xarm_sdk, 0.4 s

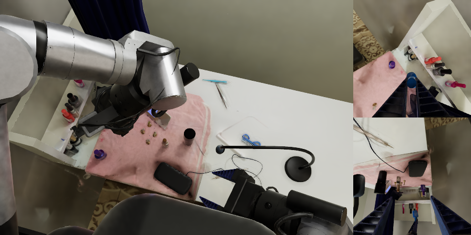R 229 -78 119, 21 69 -69, -96 28 0, 74. L 306 250 216, -26 64 -72, 59 70 41, 17. Camera 140 -6 818, 36 9 -93, 23 -97 0
right.set_servo_cartesian([228.8, -78.3, 119.2, -179.7, 46.1, -106.2])
right.set_gripper_position(610)
left.set_servo_cartesian([305.5, 249.6, 216.5, 150.4, -34.2, 157.7])
left.set_gripper_position(137)

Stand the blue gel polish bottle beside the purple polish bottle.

right.set_servo_cartesian([228.6, -78.3, 119.1, -179.7, 46.1, -106.2])
right.set_gripper_position(619)
left.set_servo_cartesian([289.9, 233.4, 137.6, 159.9, -36.0, 157.6])
left.set_gripper_position(12)
